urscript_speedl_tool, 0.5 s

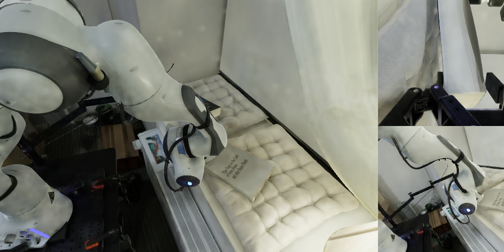R 36 572 632, 12 13 98, 2 -99 12, 56. Camera 688, 0 70 71, 100 0 0

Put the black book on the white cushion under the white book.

speedl(in_tool([0.001, -0.019, 0.012, 0.42, -0.01, 0.00]), a=5)
rq_move(83)
